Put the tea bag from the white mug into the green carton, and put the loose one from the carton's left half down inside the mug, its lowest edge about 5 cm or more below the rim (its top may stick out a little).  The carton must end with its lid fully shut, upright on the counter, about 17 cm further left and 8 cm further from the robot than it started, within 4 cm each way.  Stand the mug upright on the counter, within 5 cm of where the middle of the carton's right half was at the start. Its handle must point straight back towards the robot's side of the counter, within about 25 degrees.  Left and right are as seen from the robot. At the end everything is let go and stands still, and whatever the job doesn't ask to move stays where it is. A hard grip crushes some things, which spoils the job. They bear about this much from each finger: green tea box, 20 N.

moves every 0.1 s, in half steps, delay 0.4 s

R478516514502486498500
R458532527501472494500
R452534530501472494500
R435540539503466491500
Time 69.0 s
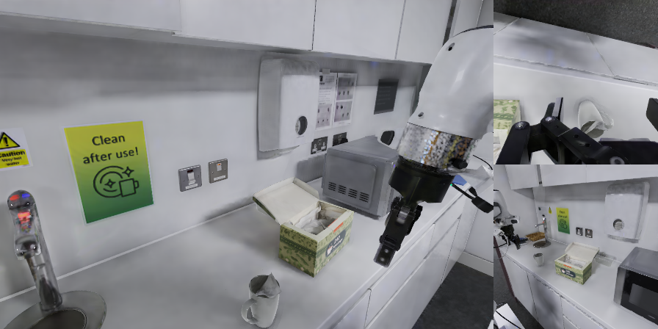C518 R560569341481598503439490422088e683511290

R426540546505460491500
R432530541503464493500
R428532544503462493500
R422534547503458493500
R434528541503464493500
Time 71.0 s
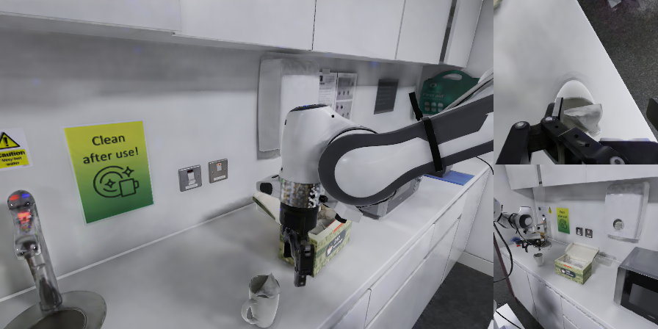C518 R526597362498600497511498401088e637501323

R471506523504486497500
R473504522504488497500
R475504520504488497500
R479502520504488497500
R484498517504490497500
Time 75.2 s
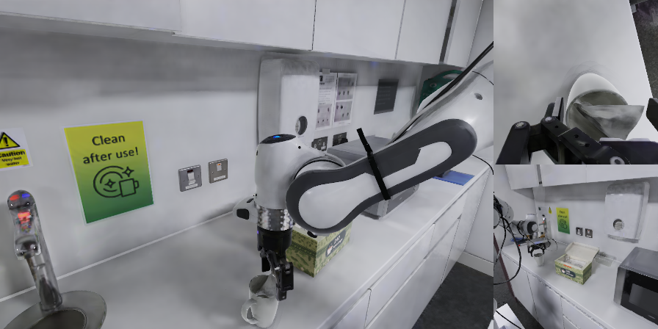C518 R517611367500600500529500404088e624506332

hold
hold
hold
hold
R498502500500502500462
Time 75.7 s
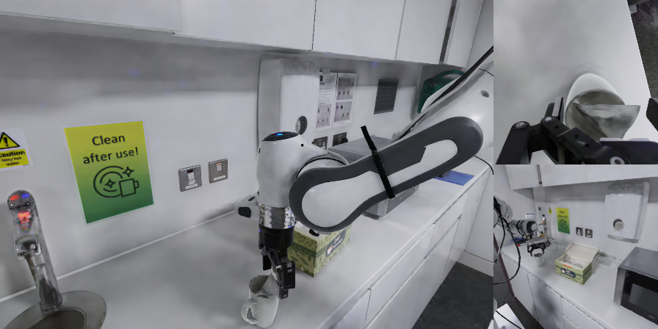C518 R518610367500600500529500404088e625505331

R498502500500502500462
R498502500500502500466
R498502500500502500476
R498502500500500500486
R498502500500500500490
R500502500500500500490
R500502500500500500490
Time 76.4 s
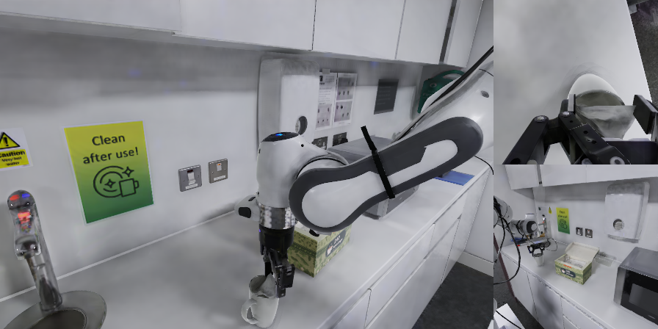C518 R518610367500600500529500404064e625505331

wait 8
R500464500
R500424500
R513398520498496500490
R528380538496494501490
R546394558494490503490
R555416568493486505490
R560438570489484506490
R548458545488486504490
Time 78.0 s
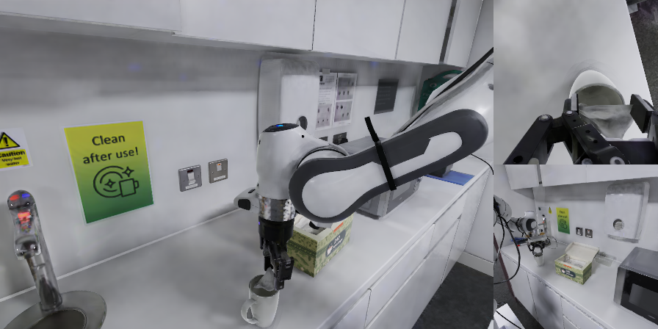C518 R518604369499600501529501404059e627504330

R547470543488484504490
R549476543487484506490
R557478552487482508490
R549478539487486506490
R551482542489486508490
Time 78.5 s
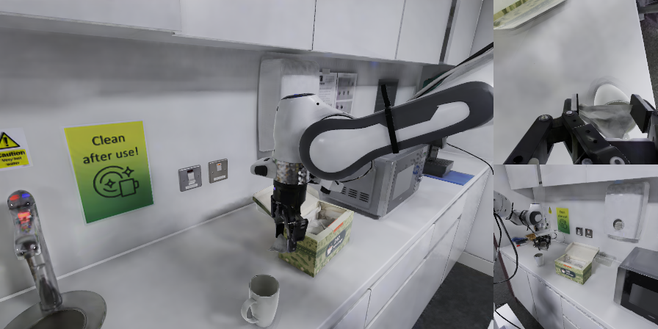C518 R526593383497600502534503406059e633502329

R551484542489484508490
R557486552489482508490
R547486539489486508490
R547486543489486510490
R546486545487484510490
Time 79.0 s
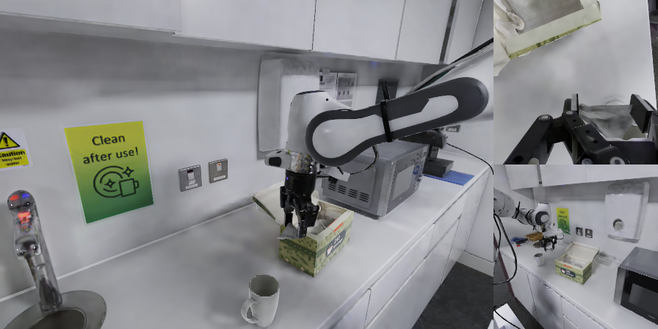C518 R533592395495600499540501408059e635502331

R551488553488482512490
R541488542489484510490
R541490544489484510490
R538490549487484510490
R541492556487482510490
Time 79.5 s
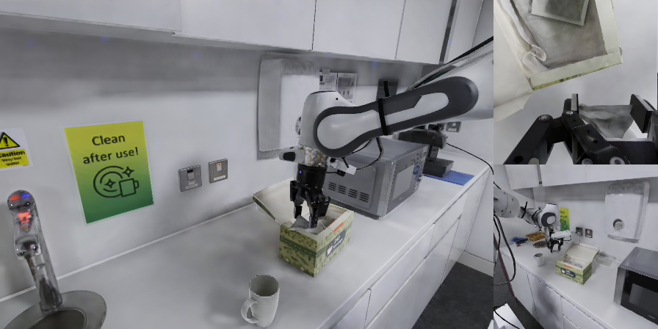C518 R543592407493600496547500412059e637502333

R532492548487486510490
R529490554487484510490
R527488558487484510490
R531486568488482512490
R523484557489484510490
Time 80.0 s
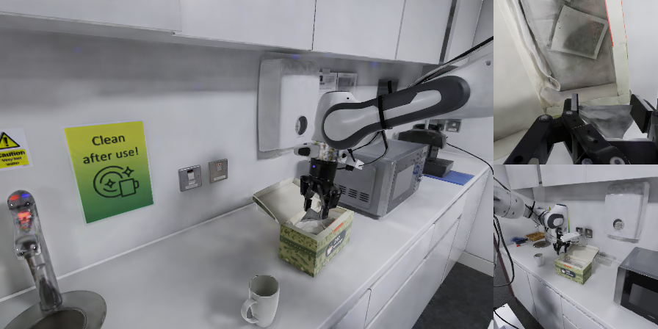C518 R553593419490599494553500415059e638502335

R524486561488484512490
R524486563488482512490
R527486569488482512490
R522486559490484512490
R517486554490484512490
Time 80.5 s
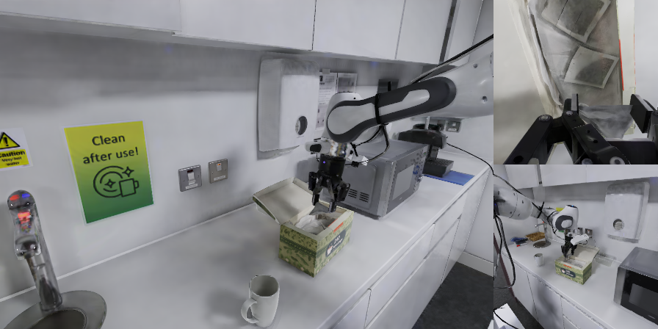C518 R561594429488599491557500418059e638503339

R509484545490486512490
R504482540489486510490
R502482536491488509490
R499482531491488509490
R496482525491490509490
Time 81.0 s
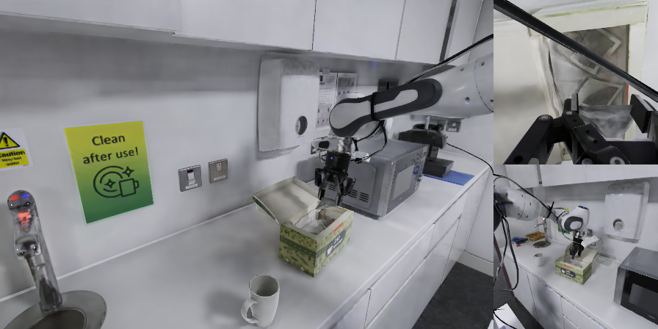C518 R570595441486598488563499422058e636506346

R495482521491490509490
R495482519494490511490
R495482517494490511490
R494482515493492509490
R492482511493492509490
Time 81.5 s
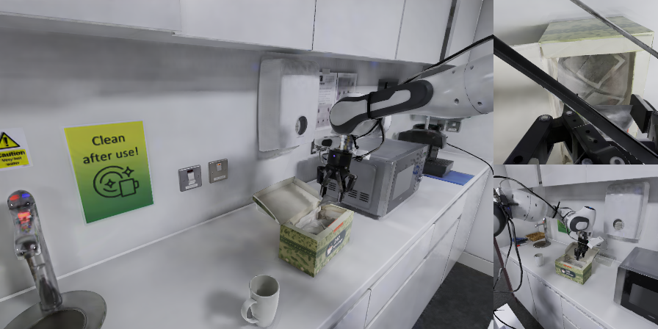C518 R573595447485598486566499425058e635508351

R489482508493492509490
R486482504493492509490
R486480500493494509490
R486480500493494509490
R486480498493494509490
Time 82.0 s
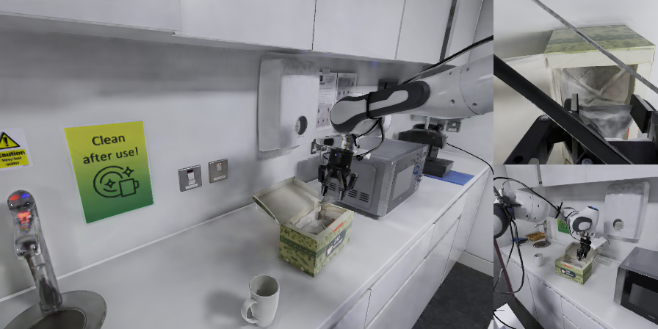C518 R575595450485598485567499426058e635509353

R488484502495494507490
R490490502
R492498501
R494502499
R498502498
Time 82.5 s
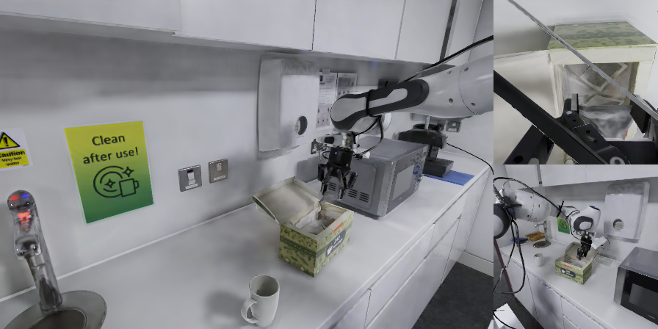C518 R574594450482597483568499427058e635509354

hold
hold
hold
hold
hold
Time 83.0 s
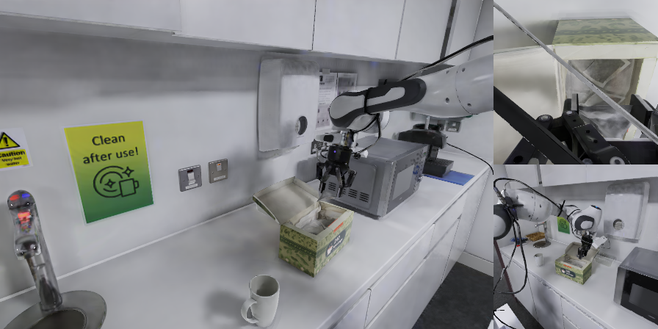C518 R573593451481596481570500428058e634510355

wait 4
R502526498
R502550498
R502562498
R501570504
R497566507
R495558507
R495546507
R493538505
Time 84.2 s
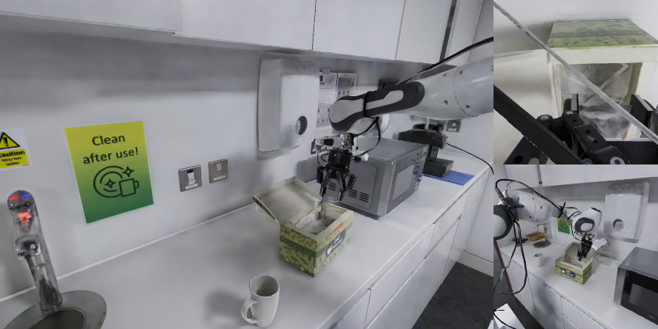C518 R574597450482596480570498428058e634510355

R493534505
R493532505
R493534505
R493534505
R493532505
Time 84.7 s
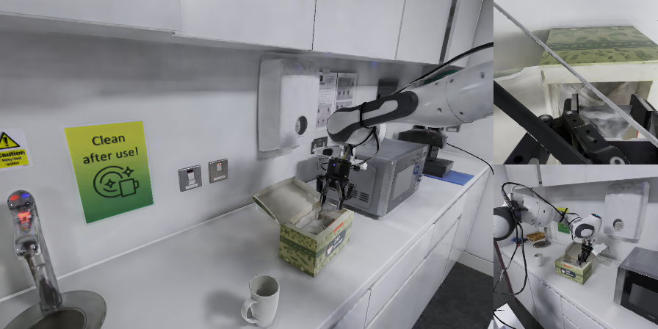C518 R575605450483596480570497428058e633511357

R491526506
R491520507
R491516507505500503514
R491514506505500503509
R491514506505500503509
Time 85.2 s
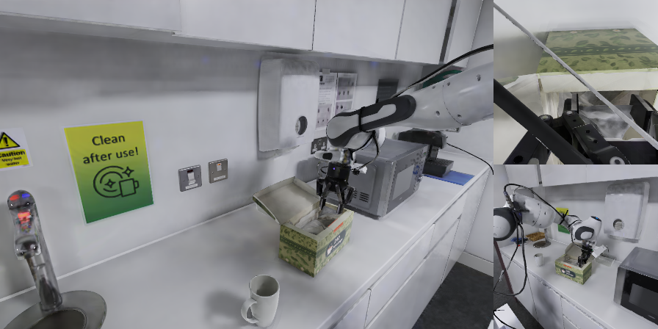C518 R575608450483596480570497428058e632512357

R493514505
R494514503
R496510503
R498506500
hold
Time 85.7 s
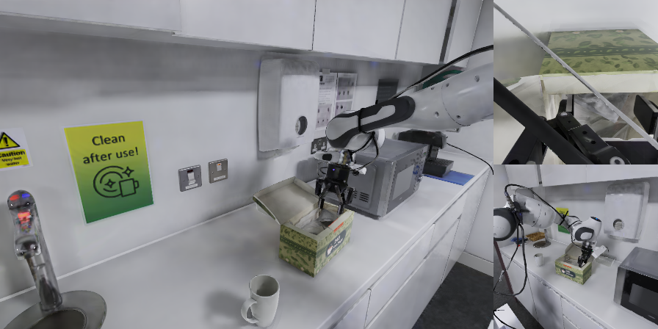C518 R574609450483596480569498428067e632512358

hold
hold
hold
hold
hold
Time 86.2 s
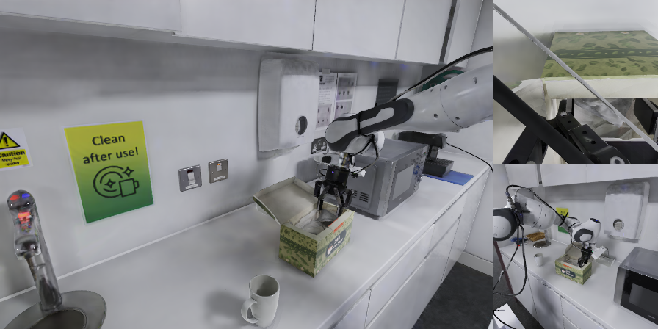C518 R573611451482597482570499428067e632512358

hold
hold
hold
hold
hold
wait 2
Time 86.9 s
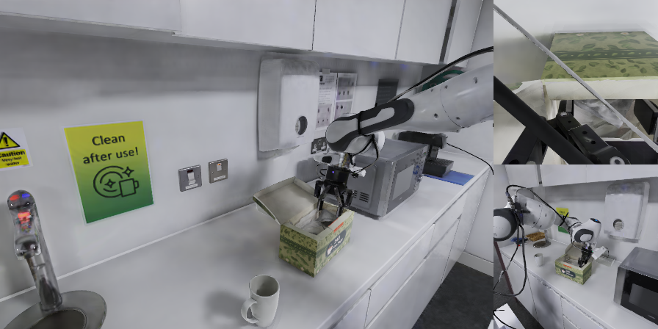C518 R574611451482597482569500428067e632512358

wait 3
R500468500500502498500
R500438500499504496500
R485434484500514488500
R472442464499524478500
R462462449499530470500
R456476442498532464500
R471488458499524470500
R493496479495562470500
R510498496491604469500
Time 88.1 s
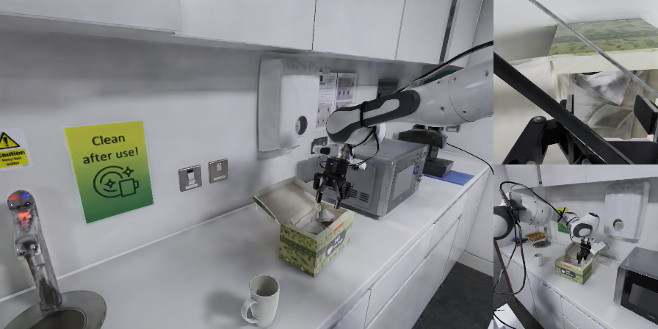C518 R570603449482597483565499424067e633510355

R521498505489630467500
R521498505491606471500
R517498503491614471500
R510498500489628469500
R510498500489640469500
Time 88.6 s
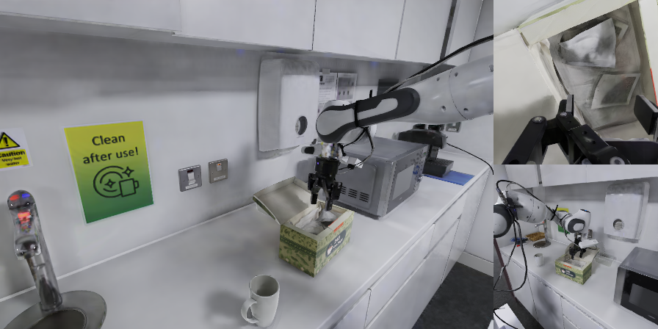C518 R563601442489598484541490409067e631509352

R508498501492610473500
R508498499492616473500
R508500499490628473500
R496498486493608471506
R484498476496578472506
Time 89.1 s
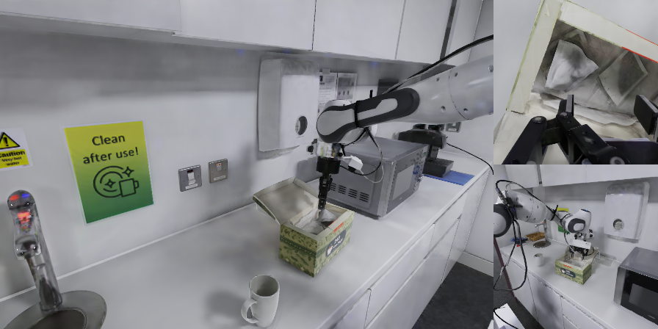C518 R565601443491598485458482411067e630509352

R477496469498548474500
R486496478498528476500
R496496485501520478500
R502496489501516478500
R505498493501516478500
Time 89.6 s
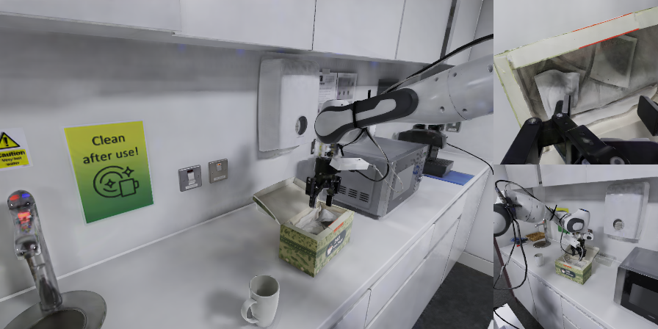C518 R563600441492599485412486454073e629509351

R503498491502514477500
R501500494502512477500
R499500494503512479500
R499500494501512480500
R504502499501510482500
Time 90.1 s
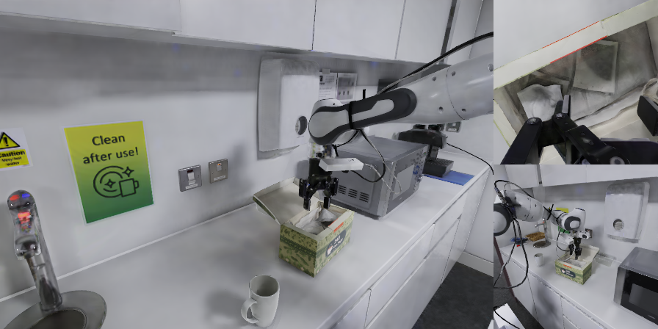C518 R559600437497599484407491464073e628509350

R507502505501508484500
R510504511501506484500
R512504510502504486500
R512504510502504486500
R512504510502502486500
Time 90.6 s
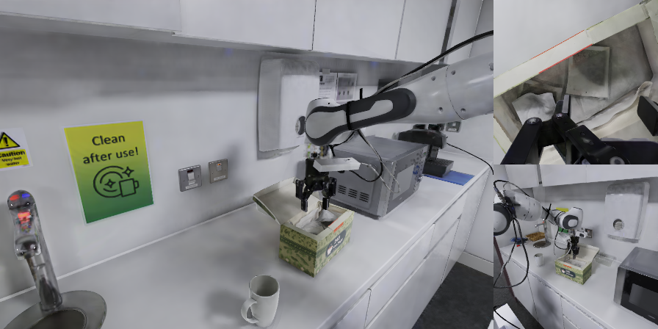C518 R557599434500599484405495469073e627509349

R508504511502502488500
R503504508501502492500
R501504506
R500502502
hold
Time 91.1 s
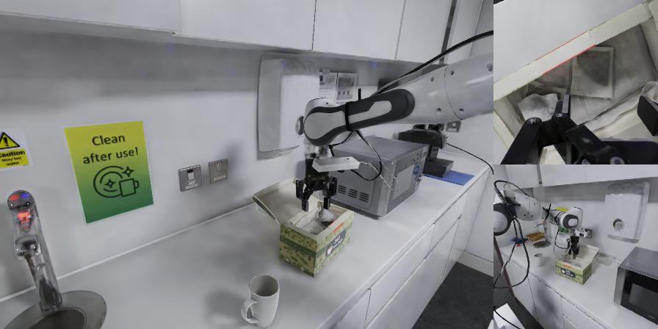C518 R558599434503599485405498470073e626510349

hold
R502496498
R502498498
R501498496
R501498496
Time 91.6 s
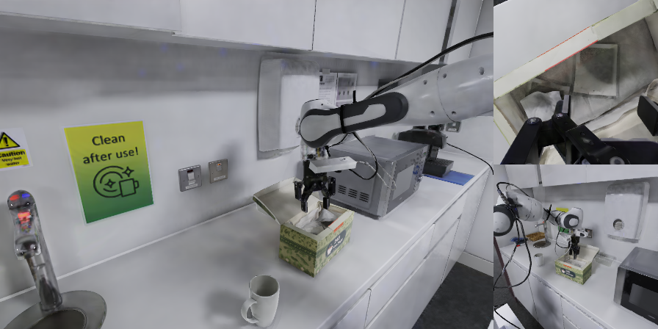C518 R558600435506599485404502471073e624511350

R501498496
R501498496
R503528491
R504554487
R504574485
R498564490
R495562493
R493556495
R491552495505500505500
R491550495505500505500
R491544497503500506500
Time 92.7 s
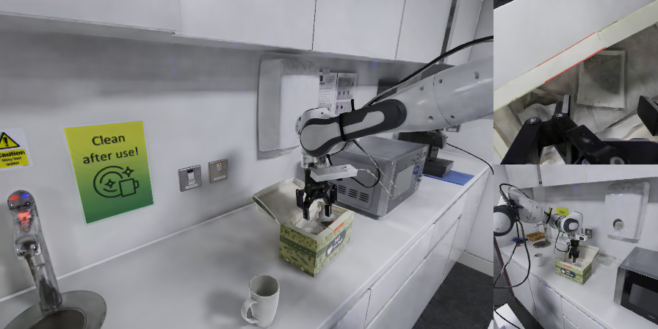C518 R560607434508598483404503471073e624511350

R491536497
R490532500
R490532500503500506500
R488534500503500506500
R488534498503500506500
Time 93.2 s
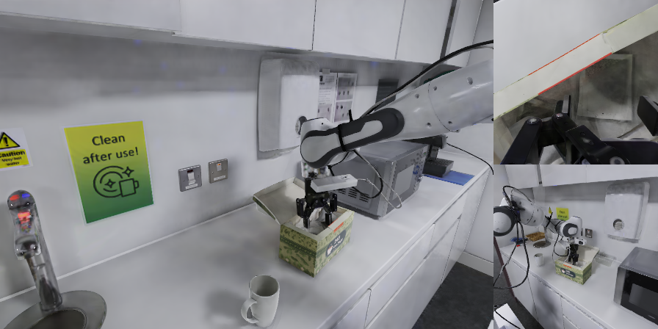C518 R561614432508598484404503471073e623512351

R488530500503500506500
R488524500503500506500
R488518500503500506500
R488514502503500506465
R488514502503500506465
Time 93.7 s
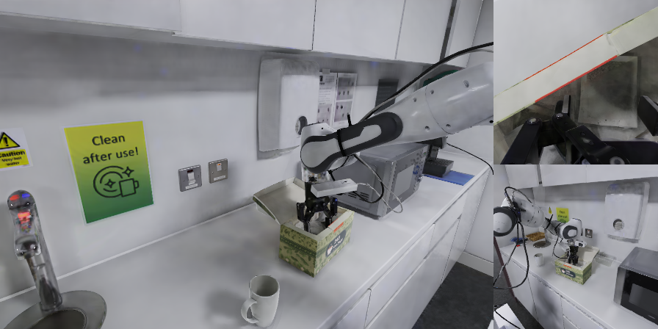C518 R561617432508598484404503471073e623512351

R488514502503500506469
R490512500501500506479
R492510499501500504485
R494510499501500504486
R494510499501500504486
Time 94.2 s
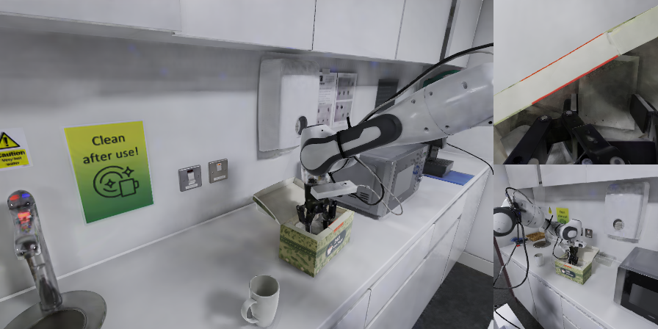C518 R561618432508598485404503471056e622512351

R494508499
R494508499
R494508499
R494508499
R494508499
R494508499
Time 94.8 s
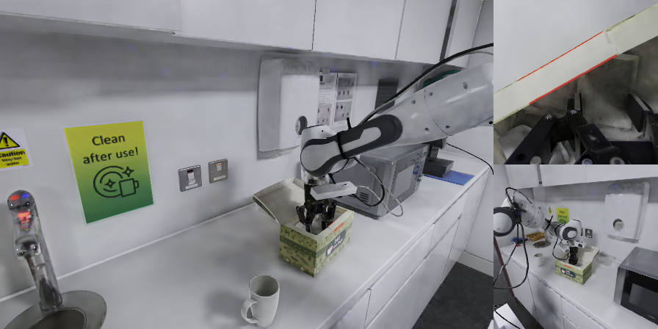C518 R560619432508599485404503471052e623512351

R494508499
R494508499
R494508499
R494508499
R494508499
R494508499
R494508499
R494508499
R494508499
R494508499
R494508499
R488490504505486507490
R483470511510470511490
R480452515514458512490
R484436517516452512490
R493410507517452516490
R500388500518452522490
R502380486516454526490
R502380471515454528490
R490404447513456530490
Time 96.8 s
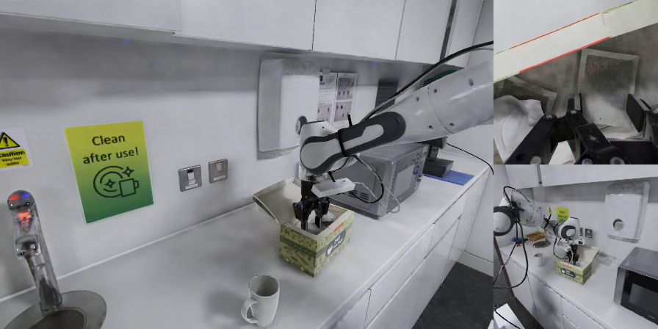C518 R555614435502600492411499454052e624511349

R474428427511458533490
R481458434508468525490
R477474429508470523490
R472482425508468523490
R471484432507472521490
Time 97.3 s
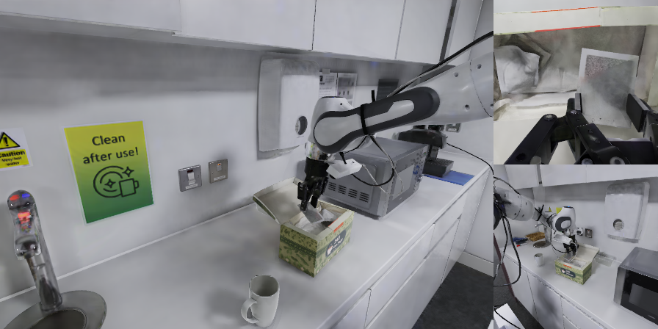C518 R550595433487599502428492431052e633505341

R467482422508470523490
R463478419510468525490
R468478426508470523490
R467478422510468523490
R465478419510468525490
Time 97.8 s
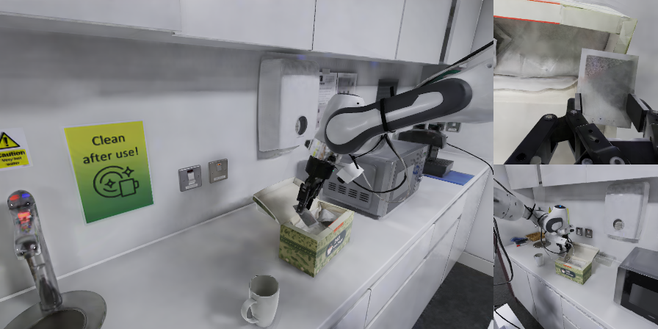C518 R544592422474596503442487420052e639502334

R468480428508470523490
R465484422508470523490
R461484421510468525490
R465486431510470523490
R462488425510470525490
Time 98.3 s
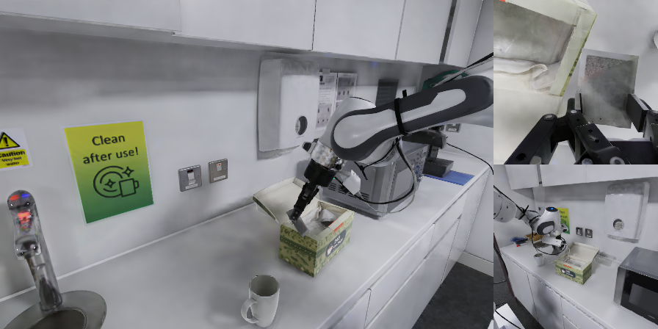C518 R535590408459591502461484409052e644500328

R459490423510468525490
R465490431510470523490
R460492427510468525490
R458492424512468526490
R461492431510470525490
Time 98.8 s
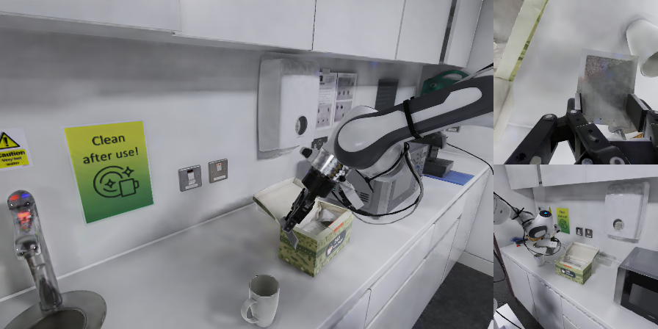C518 R527590395447585498479485403052e646500325

R458492430512470524490
R459492432512470524490
R460490438510472523490
R469490456509478517490
R472492464506482515490
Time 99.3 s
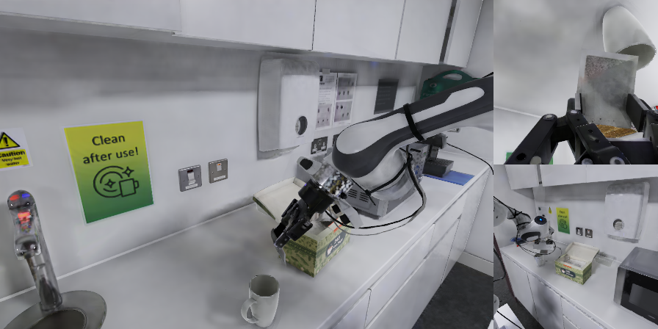C518 R519591384438578493497488401052e647500324

R471492470506484515490
R471494472506484513490
R472494474506486511490
R472492478506486511490
R473490482506488511490
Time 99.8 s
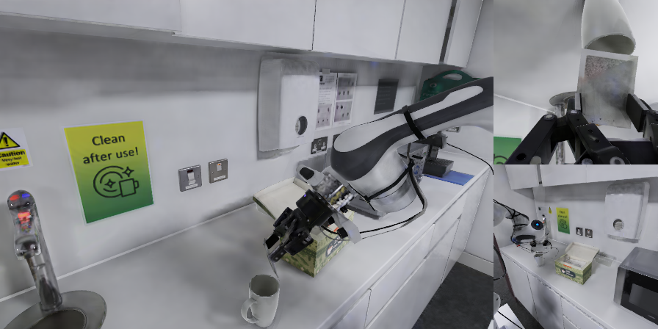C518 R514592372430571486513493401052e646500323

R473490484504488512490
R473488484504490510490
R473488484504490510490
R474486488503492508490
R476486492503492508490
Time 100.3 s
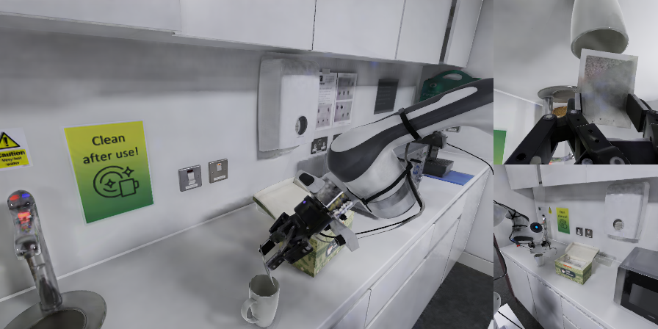C518 R511593368428568483520497402052e645500323

R477484496501494508490
R479484497501496506490
R480484499501496506490
R480484499501496506490
R482486499501496506490
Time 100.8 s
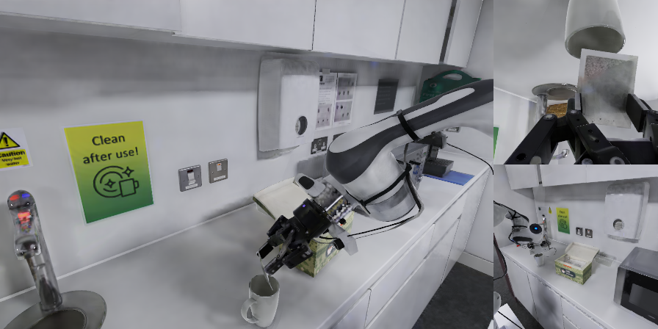C518 R510593366427566482523498403052e645500323

R486490500
R490494502
R496498503
hold
hold
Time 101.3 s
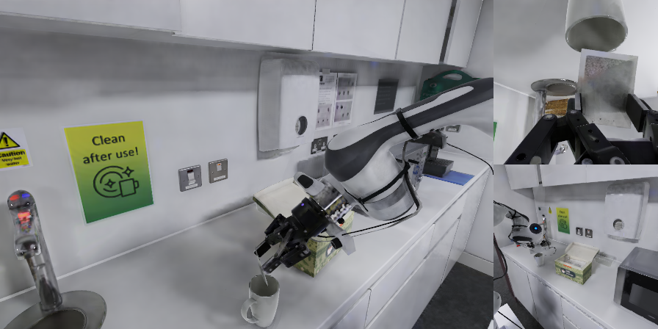C518 R508592365426565482524500403052e644500324

R501500496
R501498496
R501498496
hold
hold
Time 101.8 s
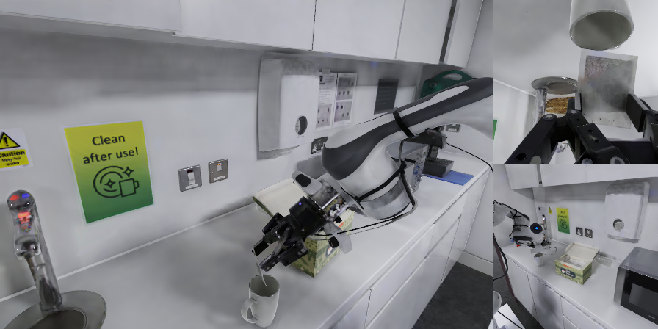C518 R507591366426564482524500403052e643500324

hold
R503512506506494501490
R506526513515486504490
R506542513515488504490
R504554512508492501490
R503558506
R502544502
